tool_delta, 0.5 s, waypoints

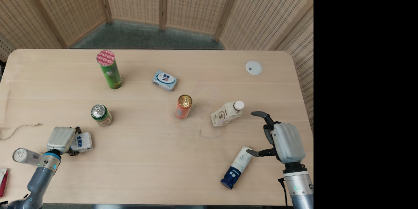R 291 656 167, -75 56 34, 9 -41 91, 104, tips -23 66 135, -33 160 136, -38 86 86, -50 82 73, -63 83 57. L -322 884 181, 34 94 0, 0 0 100, 65, tips -2 83 130, 10 143 143, 18 81 83, 34 79 73, 50 86 61. Camera 910, 0 93 37, 100 0 0

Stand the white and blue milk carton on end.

R500500500500500500499 L500500501500500500524t501492505i499507499
